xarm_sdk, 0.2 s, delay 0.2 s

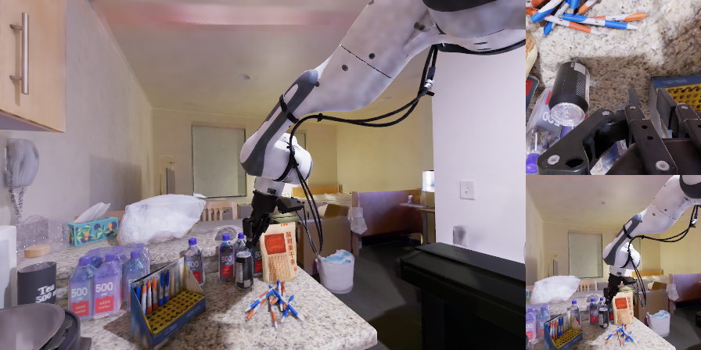R 574 -83 211, 29 14 -95, -22 97 8, 24. Camera 113 326 417, 70 -71 1, -71 -70 -2
arm.set_servo_cartesian([574.0, -83.2, 211.1, 175.3, 18.0, -168.6])
arm.set_gripper_position(235)

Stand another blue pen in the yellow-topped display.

arm.set_servo_cartesian([553.9, -123.4, 201.5, 183.3, 2.4, -182.0])
arm.set_gripper_position(231)
